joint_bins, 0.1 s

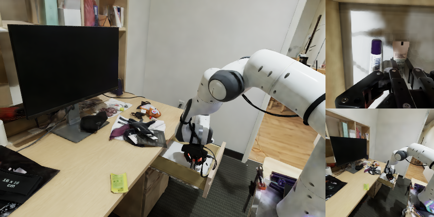R joints -13 74 -16 -95 49 159 17, 455 -317 -183, -4 2 -100, 99 13 -4, 15. Camera 183 597 597, 45 -79 -42, -83 -54 12

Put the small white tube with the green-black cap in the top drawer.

127 128 129 128 127 129 128 1
